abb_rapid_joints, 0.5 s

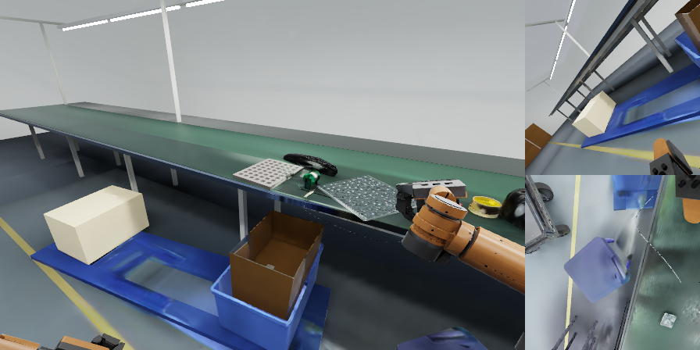R joints 150 -66 49 67 -21 -84 -121, 802 -524 14, -11 1 -99, -41 91 6, 37, tips -96 -77 145, -96 -113 145, -72 -131 146, -37 -90 43, -19 -109 34. L joints -74 -79 -146 81 -72 -107 11, 571 502 -292, 88 28 -38, 27 -96 -7, 151, tips -94 46 167, -183 208 115, -159 232 111, -37 91 42, -18 109 35. Torso joints 250. Base. Camera 82 0 492, 92 1 -40, 1 -100 -1
T_ROB_R: MoveAbsJ [149.8,-66.2,48.8,67.1,-21.0,-83.7,-120.6], vmax, fine, tool0;
T_ROB_R: g_MoveTo 36.9;
T_ROB_R: Set_thumb [-96.0,-77.4,145.4];
T_ROB_R: Set_index [-96.2,-113.2,144.7];
T_ROB_R: Set_middle [-71.8,-131.4,146.3];
T_ROB_R: Set_ring [-36.5,-89.8,43.5];
T_ROB_R: Set_little [-19.1,-109.1,34.3];
T_ROB_L: MoveAbsJ [-74.5,-78.8,-145.9,81.4,-72.4,-106.8,10.7], vmax, fine, tool0;
T_ROB_L: g_MoveTo 151.0;
T_ROB_L: Set_thumb [-94.2,46.0,166.9];
T_ROB_L: Set_index [-183.2,207.5,114.9];
T_ROB_L: Set_middle [-159.3,231.5,111.3];
T_ROB_L: Set_ring [-37.1,90.6,42.3];
T_ROB_L: Set_little [-18.2,108.9,35.2];
Set_torso [250.1];
Set_base [0.0,0.0,0.0];

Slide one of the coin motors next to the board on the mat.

T_ROB_R: MoveAbsJ [148.6,-65.6,49.2,68.9,-21.2,-84.1,-120.6], vmax, fine, tool0;
T_ROB_R: g_MoveTo 36.5;
T_ROB_R: Set_thumb [-96.2,-78.0,144.7];
T_ROB_R: Set_index [-97.0,-113.5,143.1];
T_ROB_R: Set_middle [-72.1,-131.9,146.4];
T_ROB_R: Set_ring [-36.9,-90.1,43.1];
T_ROB_R: Set_little [-19.2,-109.2,34.5];
T_ROB_L: Set_thumb [-94.1,46.1,166.9];
T_ROB_L: Set_index [-182.8,207.3,115.4];
T_ROB_L: Set_middle [-159.2,231.4,111.5];
T_ROB_L: Set_ring [-37.3,90.7,41.8];
T_ROB_L: Set_little [-18.6,109.2,34.4];
